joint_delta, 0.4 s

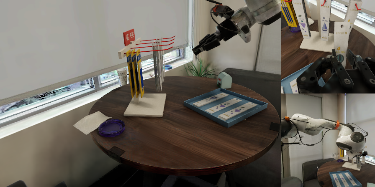R joints -9 9 -13 -104 68 126 80, 712 -115 214, 66 53 -54, 65 -76 5, 32. Camera 302 626 386, 67 -63 -39, -71 -70 -9

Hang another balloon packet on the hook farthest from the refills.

R492546513534638527459468
